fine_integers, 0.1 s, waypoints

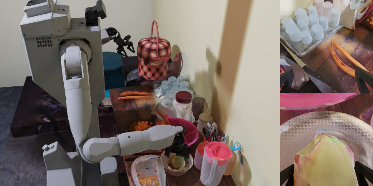R 499 -406 85, 7 15 -99, 93 -36 1, 84. L 345 488 287, 57 -58 -58, -71 -71 1, 89. Camera 130 -1532 1316, 12 82 -56, 99 -14 0
49881,-40639,8541,-25093,-17244,-2195,8437,34526,48800,28667,23220,-9588,11924,8903

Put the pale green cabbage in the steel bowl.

49879,-40794,7320,-25065,-17231,-2301,4346,34455,48761,28590,23225,-9593,11911,8903
